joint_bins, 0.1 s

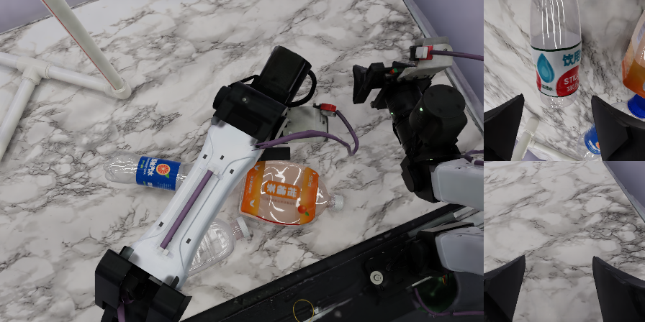R joints -11 82 13 58 3 6, 349 -377 95, 95 -24 -21, -26 -96 -9, 75. L joints -54 142 136 -67 -5 58, 351 -98 91, 25 -19 -95, -89 35 -30, 77. Camera 135 -3 777, 22 -10 -97, -41 -91 0

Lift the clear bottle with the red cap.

128 128 128 128 128 128 211 130 131 124 134 129 129 218
